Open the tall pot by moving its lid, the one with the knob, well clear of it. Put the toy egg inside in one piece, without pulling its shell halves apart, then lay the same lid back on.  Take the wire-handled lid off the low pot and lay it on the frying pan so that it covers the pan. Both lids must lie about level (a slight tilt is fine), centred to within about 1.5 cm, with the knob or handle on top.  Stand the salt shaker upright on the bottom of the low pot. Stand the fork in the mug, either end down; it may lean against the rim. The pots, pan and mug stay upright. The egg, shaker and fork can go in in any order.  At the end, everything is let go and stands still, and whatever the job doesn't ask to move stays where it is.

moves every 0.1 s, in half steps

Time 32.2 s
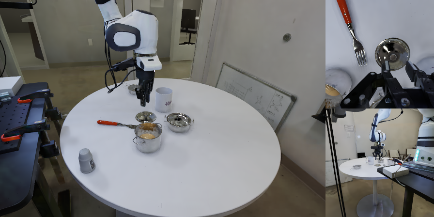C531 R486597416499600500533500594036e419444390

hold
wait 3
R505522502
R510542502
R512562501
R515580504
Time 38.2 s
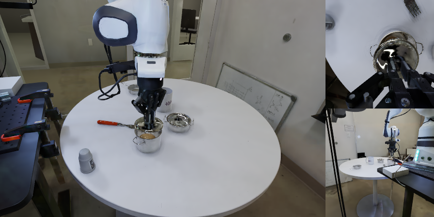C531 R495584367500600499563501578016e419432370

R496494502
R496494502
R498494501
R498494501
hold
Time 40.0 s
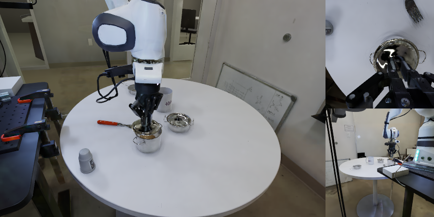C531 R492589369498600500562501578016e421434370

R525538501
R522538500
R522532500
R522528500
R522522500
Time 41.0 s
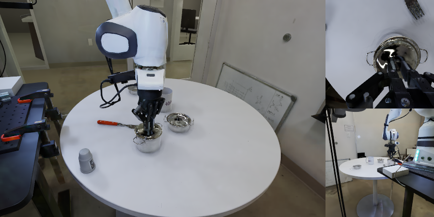C531 R495593369499600500563501578016e424438371

R506510499
R503504501
R500504500
R497504499
R497504499
R497502499500500500516
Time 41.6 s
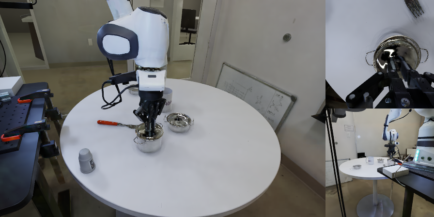C531 R495593369500600500563500578016e425439371

R497498499500500500516
R497498499500500500516
R496496500500500500508
R490468498
R483442497
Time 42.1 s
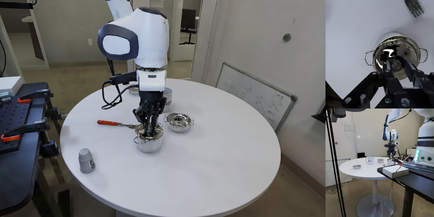C531 R496593369500600500563500578032e425439372

R503438519500510500494
R520438541501520502494
R531448563500528504500
R543462573500532504500
R550474574497534504500
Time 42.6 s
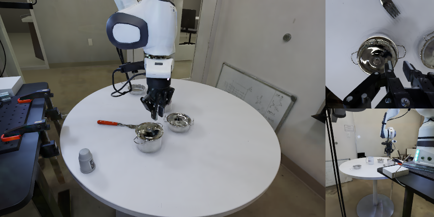C531 R501587377501600501570498572026e422437374

R554486569497536504500
R558494567496538504500
R561496566496538504500
R545496545496528504500
R542494540496526504500
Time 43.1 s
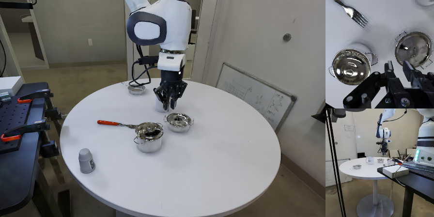C531 R512587391501600502583498556026e425444381

R537494535496524504500
R537490535497524504500
R527488527496520502500
R522492522496514502500
R516494519495512503500
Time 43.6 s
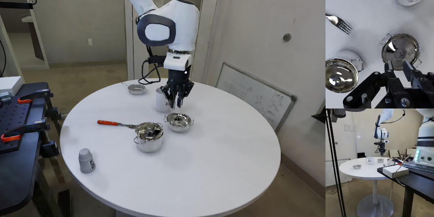C531 R518588397501600502587498549026e427449384

R514494515496510504500
R512492514496508504500
R511492513496508504500
R511490513495508503500
R511490513495508503500
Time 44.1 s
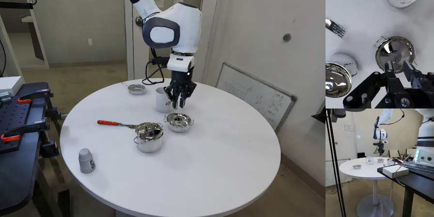C531 R521590400501600502588498547026e428453386

R508490512495508503500
R505486506495506503500
R501484502495506503500
R499482498496506504500
R496480497496506504500
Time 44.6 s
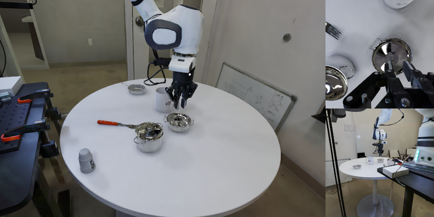C531 R522591402501600502588499547026e429455387

R496478496497506504500
R496478496496506502500
R495480498496504502500
R494484501
R492488502
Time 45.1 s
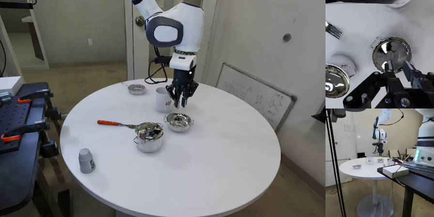C531 R522590402500600500589500545026e428455388

R495490498
R496494496
R495496494
R495498494
R494500496
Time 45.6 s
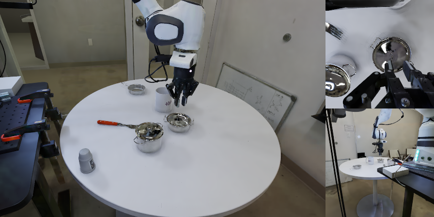C531 R522589402500600500590500544026e428454388

R494500496
R496500497
hold
hold
hold
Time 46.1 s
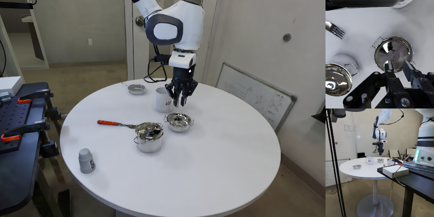C531 R522589401499600499589501545026e428454387

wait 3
R504522500502502499500
R505544497
R508562494
R513576494
R516580496
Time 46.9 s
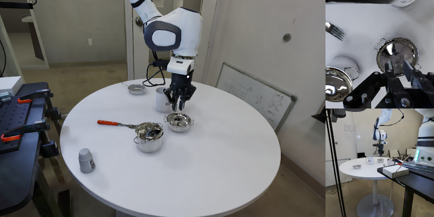C531 R520594400498600500590502544026e429456387

R519578502
R523558506
R524538508
R527524509
R524518508
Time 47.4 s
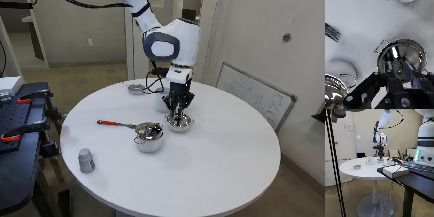C531 R520601400499600499590502544026e431461387

R521516507
R521518507
R517518507
R512514505
R506510504500500500474
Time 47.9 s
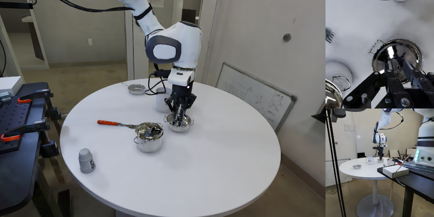C531 R522603400500600500590500543025e432463388

R503504501500500500474
R500500500500500500477
R498496496500500500487
R496496497
R496496497
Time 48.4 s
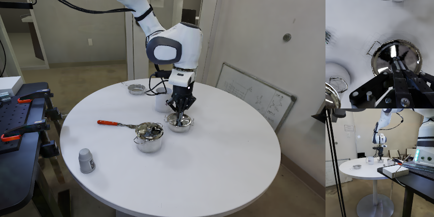C531 R523603401500600500590500543002e432464388

R491466495
R486436494
R478394504498496501498
R466358512499492503498
R443360537497488504498
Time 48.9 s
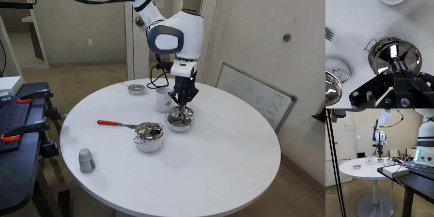C531 R525593403502600502589498545002e429458388

R422374554496486504498
R409412560496486504498
R405446560494486505498
R409472556494488505498
R417484552493490504498
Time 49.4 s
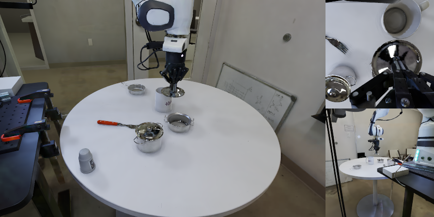C531 R515580417501600503584498553002e421447391

R422490554493492504498
R426492557494492501498
R427492561496492500498
R430490561495492498498
R433490562496492497498
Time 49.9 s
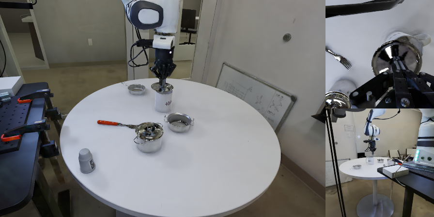C531 R503581432499600501579500561002e415446396

R433490562496492497498
R434490564496492497498
R434490561496490497498
R435490563496490497498
R435492563496492497498
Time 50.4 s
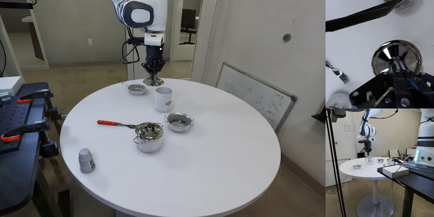C531 R492582447498600501574500568002e411445401

R437492562496492497498
R440494563496492497498
R443496564496490497498
R445500565496490497498
R449506568496492496498
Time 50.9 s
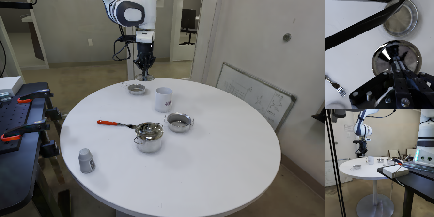C531 R480583460498600501568501574002e406446405

R452512570496492496498
R456526569496492496498
R459536567496490496498
R466552562496494496498
R474562555497498495498
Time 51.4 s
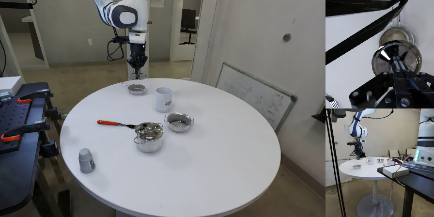C531 R470588473497600501562501578002e403450410

R487550538497502495498
R495552527497504495498
R500548518497504495498
R502546517497504495498
R503538514497504495498
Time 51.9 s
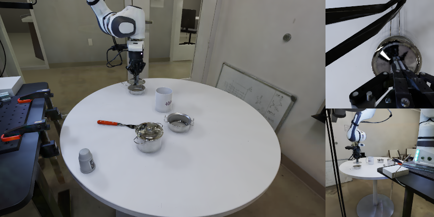C531 R468598477498600500561501579002e404457414

R502534513498504496498
R503528510
R504524509
R504522507
R504520507
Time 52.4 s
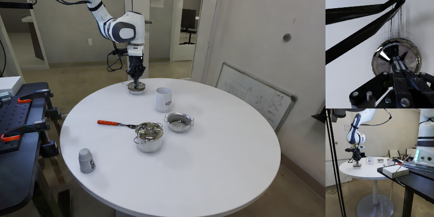C531 R468603477498600500561501579002e405462415

R504520507
R502520508
R502516508
R502510508
R504504507
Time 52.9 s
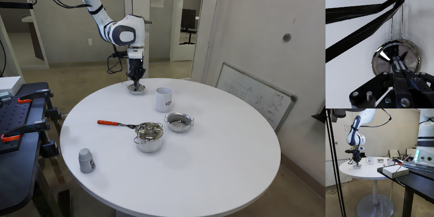C531 R468606477499600499561501579002e405464416

R503500505
R503500505
R502500504
hold
hold
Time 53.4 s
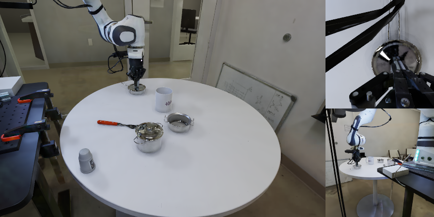C531 R468606478499600500563500578002e405464416

hold
hold
hold
hold
hold
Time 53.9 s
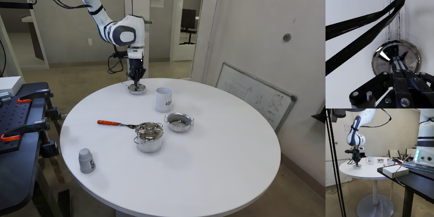C531 R468606478499600500563501578002e405464416

R500496500500500500514
R500494500500500500514
R500492500500500500513
R499492498
R495466494
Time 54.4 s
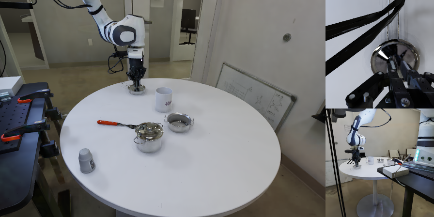C531 R469606478500600500563500578016e405464416

R489440487
R486434458
R479436426498498501500
R474448397496496502540
R470458381496494502540
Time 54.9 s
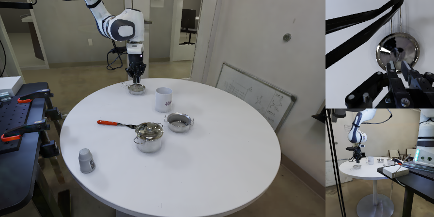C531 R469599475500600501564499577018e405458413

R467466376496492502540
R467468376498490501534
R466468376498490501525
R465468379499490503516
R464466382499492503506
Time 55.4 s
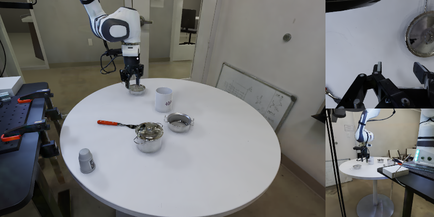C531 R467597454501600499561500579062e405447407

R463466384501492502500
R462466387502492504500
R462468387502492504500
R463468389502492504500
R463468389504492503500
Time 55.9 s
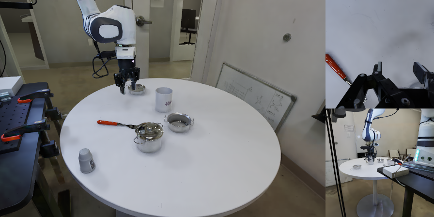C531 R464595436501600498559501581062e406440399

R464468391504492503500
R462470392504492503500
R462470392503492501500
R463470393503492501500
R463470393503494501500
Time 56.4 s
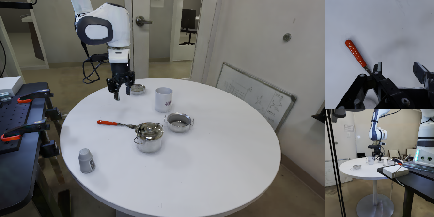C531 R462594418501600499556501583062e408434391

R463470393502494504500
R465470393502494504500
R466470394503494501500
R466470396503494501500
R464472395503494501500
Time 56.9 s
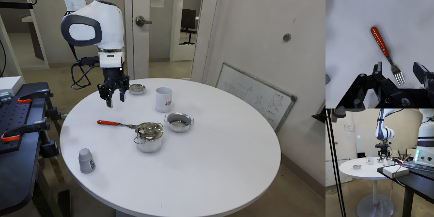C531 R459592400500600499554501584062e409429382

R465472397503494501500
R466472396503494501500
R466472396503492501500
R466472396503492501500
R466472396502492499500
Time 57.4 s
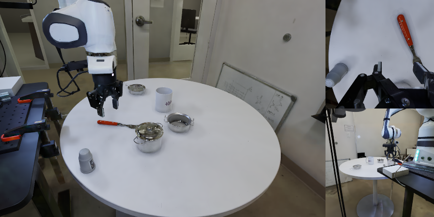C531 R457590382500600499552501585062e411426372

R467474398502494499500
R466474399500492500500
R466474399500492500500
R466474401500492500500
R466474401500492500500
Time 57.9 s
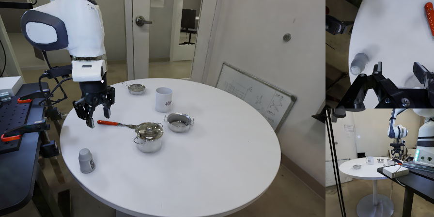C531 R455588366500600499551501586062e411423362

R470478430502494499500
R471480436
R472482443
R472484443
R473484455
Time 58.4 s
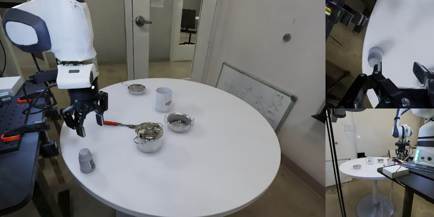C531 R453587353500600500550500587062e410422354

R476488461
R477492467
R476494469
R477496471
R477498471
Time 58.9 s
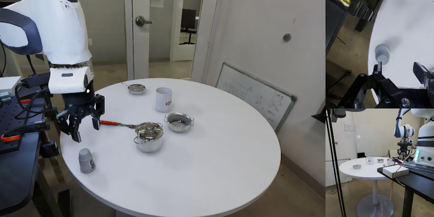C531 R452587348500600500550500587062e410421351

R478500473
R478502473
R479502475
R480502481
R479502486
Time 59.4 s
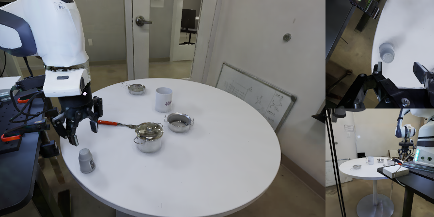C531 R451587345500600501550499587062e410421349

R479502490
R480502492
R480500492
R479500490
R482500491
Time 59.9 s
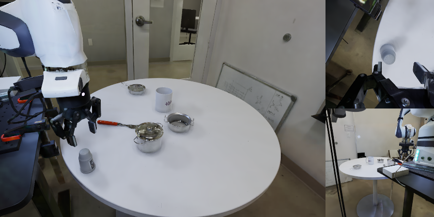C531 R450588344500600500549500587062e410421348

R488498493
R496498496
hold
R502496499
R502496499
R502496499
R502496499
R502496499
hold
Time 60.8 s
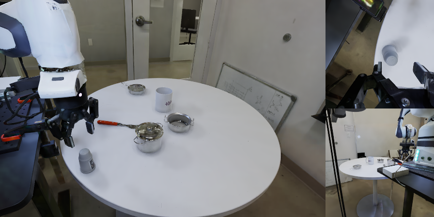C531 R449588344500600500548500588062e410421348

hold
hold
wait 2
R502520495
R506538490
R508558489
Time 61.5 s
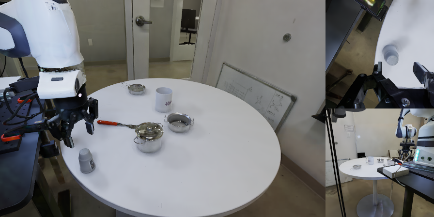C531 R449588343500600500548500588062e411422348

R511574490
R513584496
R514590502
R514588506
R515584508
